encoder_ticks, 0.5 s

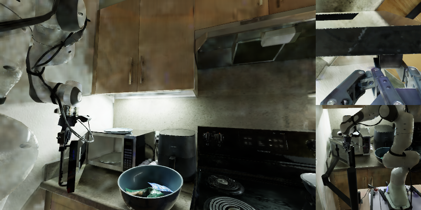R joints 3 5 40 -124 2 130 -89, 391 387 238, -5 7 -100, -75 -66 -1, 32. Camera -44 -309 423, 92 37 7, 37 -93 2
2086,2107,2505,636,2067,3522,1038,32

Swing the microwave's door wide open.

2131,2137,2527,652,2098,3553,1198,0
